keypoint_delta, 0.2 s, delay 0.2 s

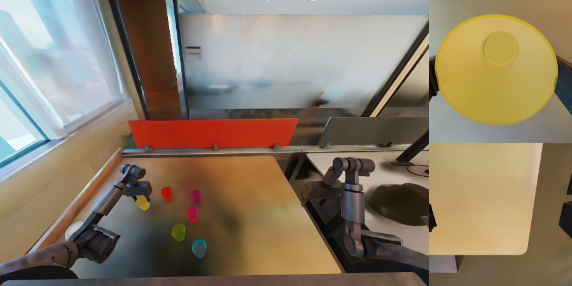R 533 704 421, 2 100 0, 100 -2 5, 96. L -484 852 537, 0 100 0, 100 0 1, 77. Base. Camera 933, 0 58 82, 100 0 0

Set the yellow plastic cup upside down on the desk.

R451490497491487501455510498 L520453485515490499529506498 B500500500
